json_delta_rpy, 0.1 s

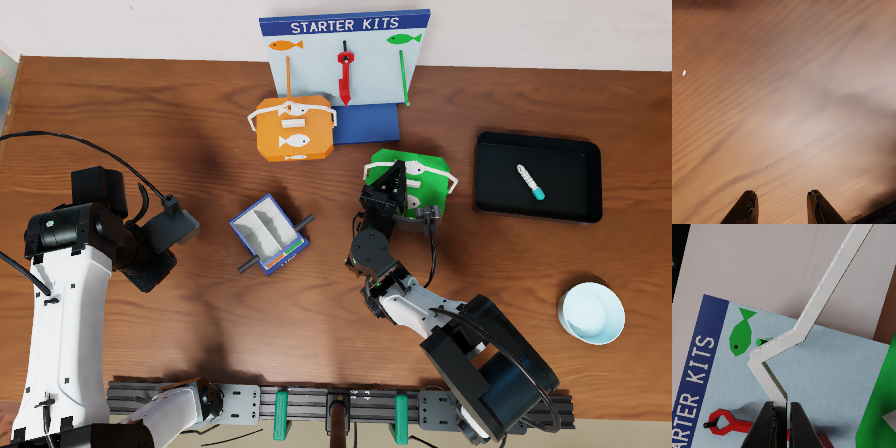R 420 -94 195, 94 -34 0, -9 -26 -96, 4. L 244 315 172, 0 1 -100, -65 -76 -1, 20. Camera 145 6 874, 25 1 -97, 3 -100 0

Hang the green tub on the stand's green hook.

{"right": {"position": {"x": 11.0, "y": -0.5, "z": 0.0}, "rotation": {"roll": 0.1, "pitch": -0.1, "yaw": -0.1}, "grip": 0.00}}
